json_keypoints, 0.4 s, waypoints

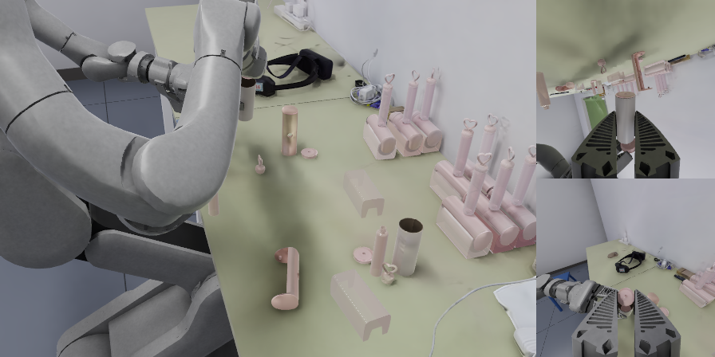R 447 173 236, 34 78 -53, 87 -48 -14, 36. L 441 197 155, 69 -72 -5, 71 67 21, 41. Camera 161 -839 677, 26 78 -57, 95 -31 0
{"right": {"points": [406.1, 79.9, 299.9, 422.2, 186.3, 239.8, 471.0, 159.5, 231.9]}, "left": {"points": [358.2, 283.4, 160.8, 462.9, 217.3, 161.3, 419.5, 176.6, 148.2]}}

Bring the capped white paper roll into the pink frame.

{"right": {"points": [402.2, 75.8, 294.5, 426.3, 177.7, 232.7, 459.6, 159.2, 227.2]}, "left": {"points": [358.4, 283.7, 160.8, 457.4, 212.3, 159.2, 425.2, 182.1, 149.9]}}
